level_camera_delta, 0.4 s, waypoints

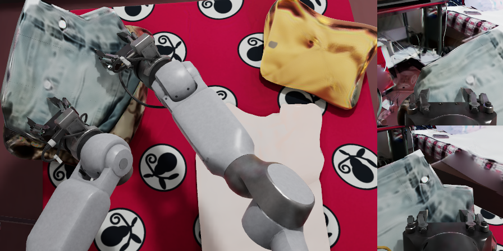R -195 1248 670, -59 54 60, 72 0 70, 60. L -343 1249 499, -62 54 57, 67 -1 74, 61. Camera 1356, 0 94 35, 100 0 0

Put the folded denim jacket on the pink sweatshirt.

R501503500500500500460 L500503500500500500459
